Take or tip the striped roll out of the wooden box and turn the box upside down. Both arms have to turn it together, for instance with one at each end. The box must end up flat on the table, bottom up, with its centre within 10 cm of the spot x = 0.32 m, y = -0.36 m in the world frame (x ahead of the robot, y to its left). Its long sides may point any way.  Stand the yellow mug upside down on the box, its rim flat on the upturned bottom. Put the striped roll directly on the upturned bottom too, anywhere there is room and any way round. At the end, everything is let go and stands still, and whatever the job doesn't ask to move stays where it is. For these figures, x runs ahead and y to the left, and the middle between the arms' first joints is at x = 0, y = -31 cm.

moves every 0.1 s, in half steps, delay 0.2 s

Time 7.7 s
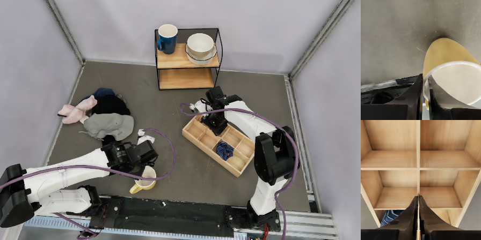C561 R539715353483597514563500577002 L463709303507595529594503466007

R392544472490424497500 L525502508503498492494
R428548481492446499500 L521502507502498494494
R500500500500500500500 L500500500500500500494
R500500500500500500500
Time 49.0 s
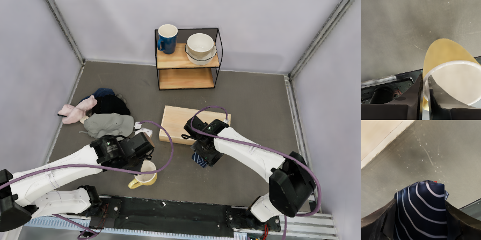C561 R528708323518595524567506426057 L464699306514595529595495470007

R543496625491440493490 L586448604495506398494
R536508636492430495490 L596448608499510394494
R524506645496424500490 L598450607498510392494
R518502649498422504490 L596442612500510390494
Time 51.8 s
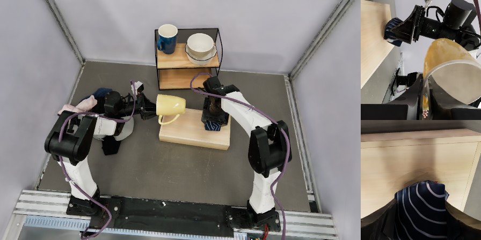C561 R540712362506596527597501476056 L488682362596500527499400503007

R500494502 L500494506
R500496502 L500494506
R500496502 L500498506
R500496502 L500500504
R500496502
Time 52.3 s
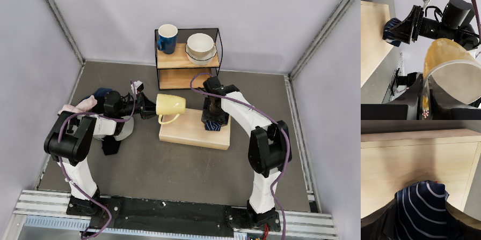C561 R540712362506596527597501476056 L488681362596500527499400502007

R500496502
R500496502
hold
hold
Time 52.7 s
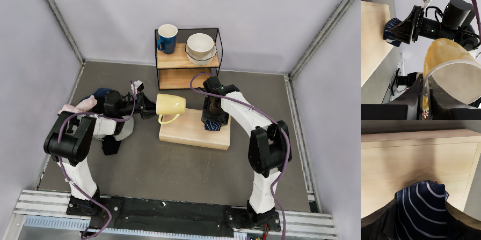C561 R540712362506596527597501476056 L488682362596500527500400503007

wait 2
R500498500502500500532
R502498500502500500532
R500498500502500500530
hold
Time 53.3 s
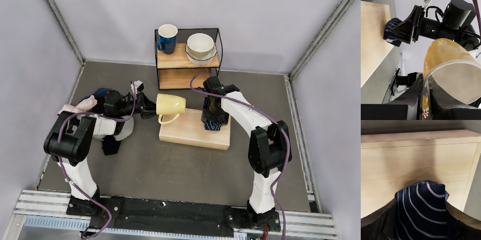C561 R540712363506596527597501476070 L488682362596500527500400503007

hold
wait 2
R502474500
R502448498
R502426498
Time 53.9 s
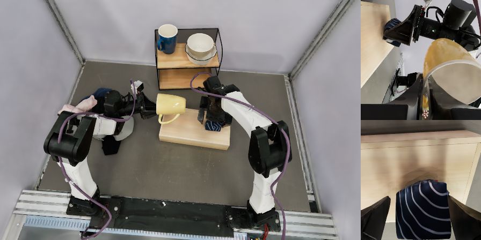C561 R540712363505596528597501476087 L488682362596500527500400503007

R502410498
R503398484
R506392470492500497500
R494410466493500519500
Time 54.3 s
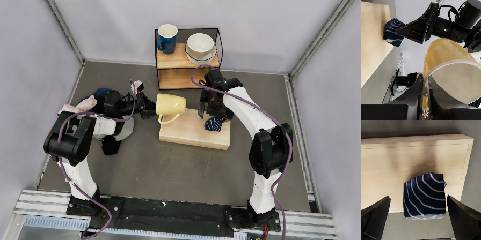C561 R539701365504595531597504476087 L488682362596500527500400503007

R480428469497498542500
R464460472501496570500
R451476481504496590500
R431486495509494604500
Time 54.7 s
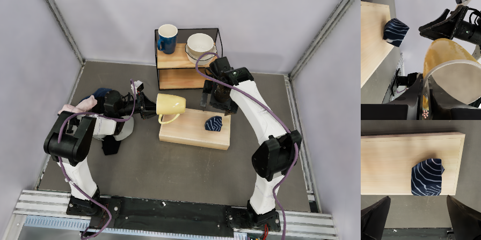C561 R539686364495594535596514476087 L488682362596500527500400503007

R413480512516490613500
R403470521522488619500
R404458525527488622500
R407446525529488624500
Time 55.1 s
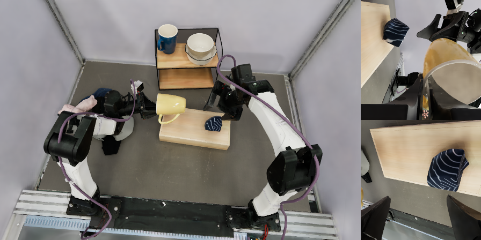C561 R535685361459583539581552475087 L488682362596500527500400503007

R411434524533488624500
R415424522535486624500
R421414520539486626500
R441424510533486600500
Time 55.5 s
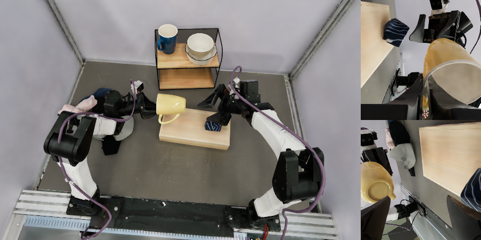C561 R525685364426549546545587479087 L488682362596500527500400503007

R454446501526486578500
R465468488516484559500
R475476480511484541500
R481476479510484525500
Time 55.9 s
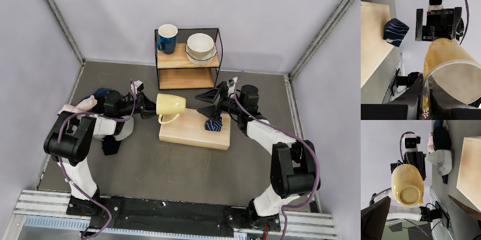C561 R519678369416515552511599490087 L488682362596500527500400503007

R483484481507486514500
R485504483502486506500
R485518483498488502500
R485522485496488502500
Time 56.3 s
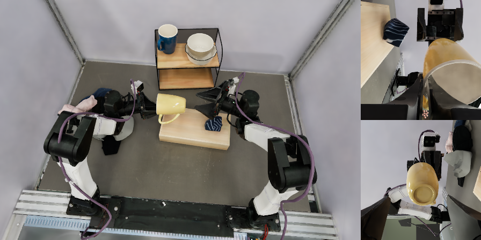C561 R518672368414501551498600496087 L488682362596500527500400503007

R487524487496490500500
R491522491496494500500
R496516494
R500504498
